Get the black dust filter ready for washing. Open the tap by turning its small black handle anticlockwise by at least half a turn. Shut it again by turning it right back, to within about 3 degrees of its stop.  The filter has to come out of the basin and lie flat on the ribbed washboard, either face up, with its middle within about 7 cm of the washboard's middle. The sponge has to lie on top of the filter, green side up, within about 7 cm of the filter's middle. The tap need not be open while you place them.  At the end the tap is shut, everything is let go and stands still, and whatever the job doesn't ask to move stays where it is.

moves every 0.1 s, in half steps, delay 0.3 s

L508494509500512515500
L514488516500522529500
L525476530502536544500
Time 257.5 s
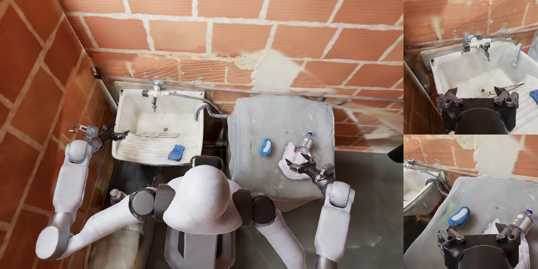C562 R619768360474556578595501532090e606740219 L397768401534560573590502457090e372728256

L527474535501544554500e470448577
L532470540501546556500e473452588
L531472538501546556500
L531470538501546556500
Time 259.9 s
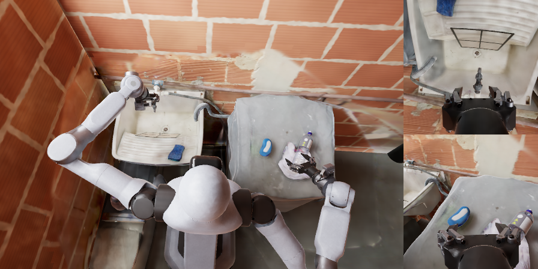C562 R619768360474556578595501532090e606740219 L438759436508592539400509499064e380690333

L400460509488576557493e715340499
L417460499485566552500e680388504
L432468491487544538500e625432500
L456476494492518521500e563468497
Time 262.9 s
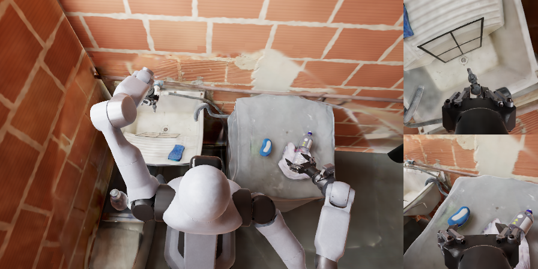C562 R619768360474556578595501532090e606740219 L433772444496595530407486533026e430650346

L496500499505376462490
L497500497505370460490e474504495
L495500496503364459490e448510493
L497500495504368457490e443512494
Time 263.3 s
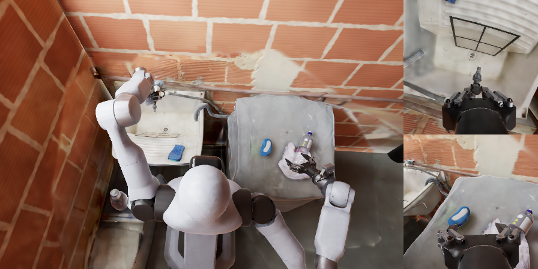C562 R619768360474556578595501532090e606740219 L433772445497595530405506469026e434650346

L497500495502382463490
L497500495504392466490
L497500495503396468490e457514496
L498500493503396468490e455516498
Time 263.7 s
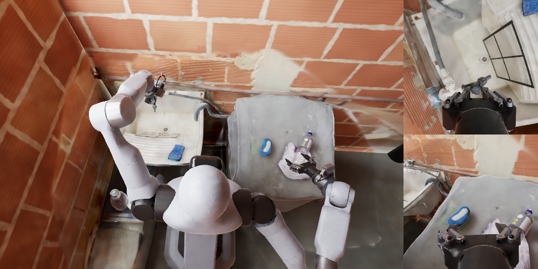C562 R619768360474556578595501532090e606740219 L433771445496595530470528409026e428651345

L500502494502396465490
L500502494504396466490
L500502494502414471490e522490502
L500502494500430477490e559476504
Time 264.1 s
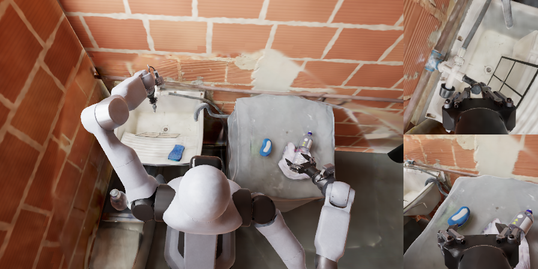C562 R619768360474556578595501532090e606740219 L433771445495595531550529418025e423653345

L497502495500450485490
L499502496501464490490
L501502496500482494490e525492501
L499502496e520494502
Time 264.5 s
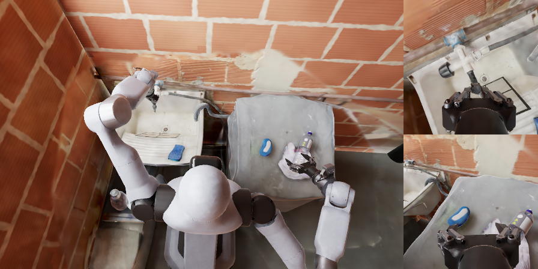C562 R619768360474556578595501532090e606740219 L433771445496595530591516462026e425652346

L499502496
L501502496
L501502496
L501502496
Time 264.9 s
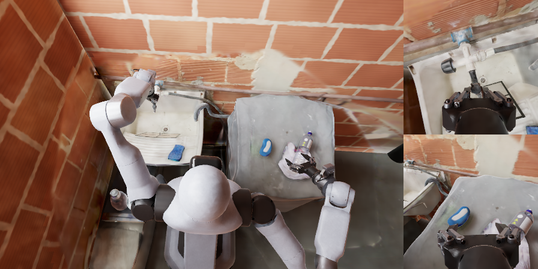C562 R619768360474556578595501532090e606740219 L433771445496595530595513472026e429651346

L501502496
L501502496
L501502496498526508490
L501502496498554516490
L501502496495580526490e511496499
L501502496494596529490e521494500
L499502496494602534490
L501502496495602532490
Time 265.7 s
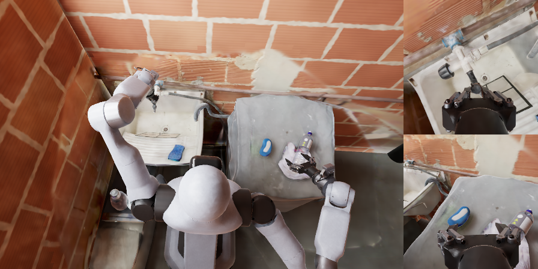C562 R619768360474556578595501532090e606740219 L433771445496595530583520447026e429651346

L501502496495604532490e486502498
L501502496493604531490e476506497
L504502495493602531490
L502502494495602532490
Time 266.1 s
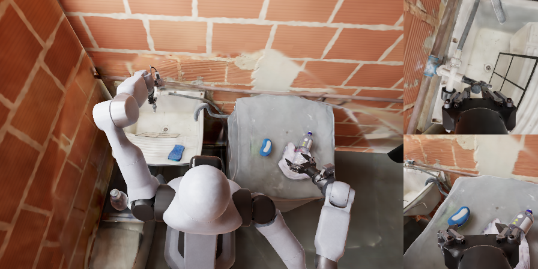C562 R619768360474556578595501532090e606740219 L433771445495595530518531407026e432650346

L502502494495602532490e480504496
L500502494493602531490e465510498
L502504494493602531490
L499504496493602531490
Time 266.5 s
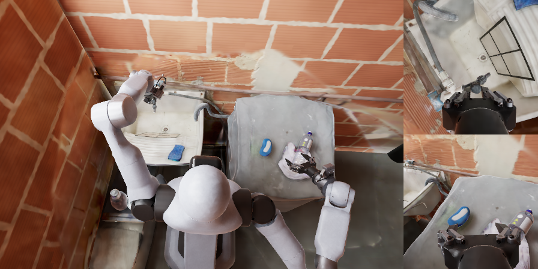C562 R619768360474556578595501532090e606740219 L433771445495595531441522422026e430650345

L499504496493602531490e452520499
L499504496493604531490e444524499
L499504496494592527490
L499504496495582526490
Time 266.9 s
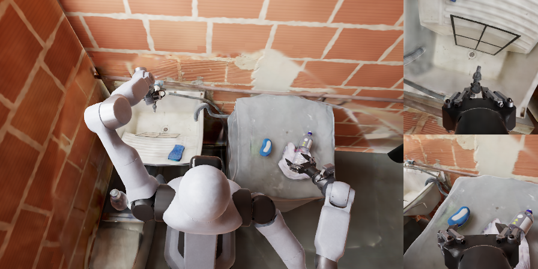C562 R619768360474556578595501532090e606740219 L433771445496595531403503476026e425652345

L499504498496562520490
L499504498498544514490e538484505
L499504498497534512490e559474504
L495502496497532512490
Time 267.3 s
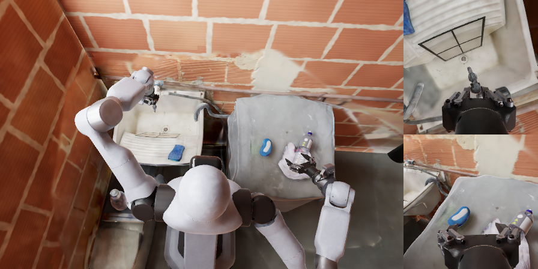C562 R619768360474556578595501532090e606740219 L433771445496595530411483542026e417655345

L500500500500500500490
L500500500500500500490
L500500500499508502490
hold
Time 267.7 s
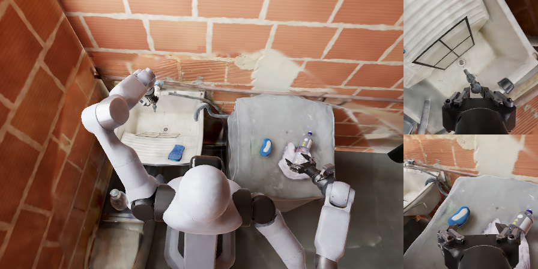C562 R619768360474556578595501532090e606740219 L433771445496595530423478560027e423653345

hold
hold
L500500500500500500520
L500500500500500500520
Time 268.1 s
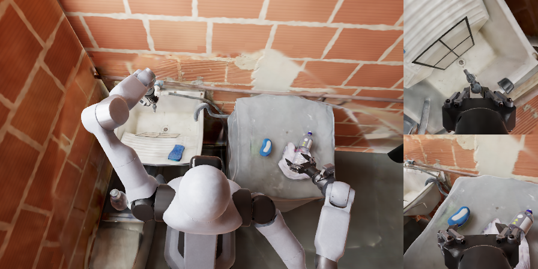C562 R619768360474556578595501532090e606740219 L433771445496595530424478562027e423653345

L500500500500500500517
L500500500500500500506
hold
hold
hold
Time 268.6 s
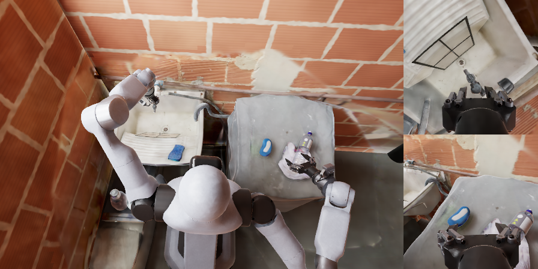C562 R619768360474556578595501532090e606740219 L433771445496595530424478562044e422653345

L500482494
L501464488
L501454475501488496500e531460465
L500458465505478491500e537454457
L492482450508456486500
L487508436509436477500
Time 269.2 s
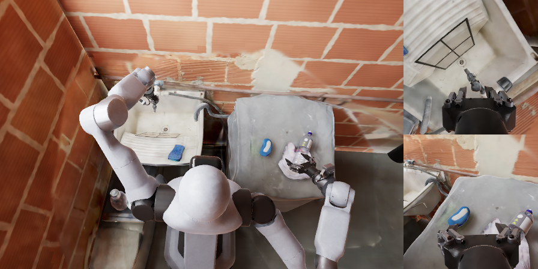C562 R619768360474556578595501532090e606740219 L434767443497595530423479560045e423651342

L491526423506430473500
L493526423508430471500e499472446
L492532425508430471500e495478453
L492540427506428471500
